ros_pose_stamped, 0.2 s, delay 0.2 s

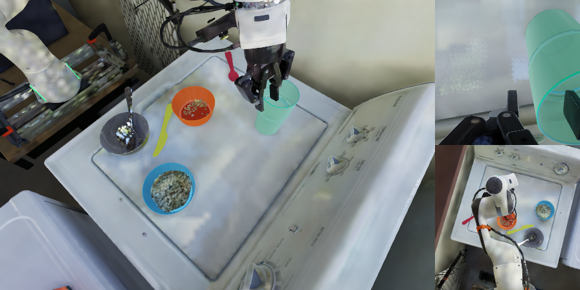R 743 264 146, 28 -2 -96, 18 98 3, 43. Camera 868 -42 544, -30 34 -89, 75 66 -1
pose: {position: {x: 0.7426, y: 0.2643, z: 0.1463}, orientation: {x: 0.090, y: 0.986, z: 0.001, w: 0.142}}
gripper: {position: 0.0428}

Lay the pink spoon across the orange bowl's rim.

pose: {position: {x: 0.6972, y: 0.2909, z: 0.1903}, orientation: {x: 0.128, y: 0.987, z: 0.005, w: 0.100}}
gripper: {position: 0.0419}
